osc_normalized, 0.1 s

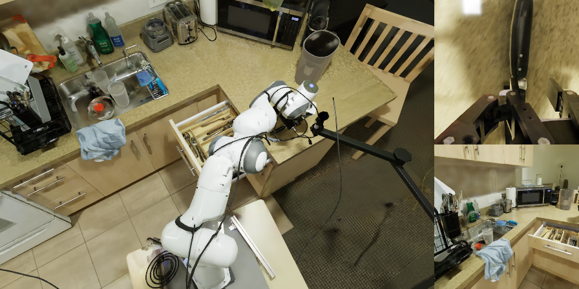R 435 -644 50, 13 4 -99, 98 16 13, 36. Camera -143 -4 1306, 42 -18 -89, -39 -92 0

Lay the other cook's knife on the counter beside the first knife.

[-0.037, 0.117, 0.027, -0.001, 0.045, -0.010, 0.18]
